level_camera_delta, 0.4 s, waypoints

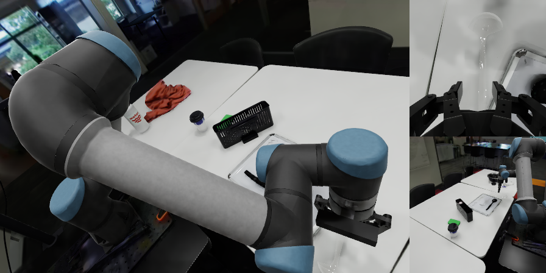R 119 587 215, -1 100 1, -83 -1 55, 45. Camera 677, -27 62 73, 92 40 0

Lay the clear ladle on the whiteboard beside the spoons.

R482495497499502499500
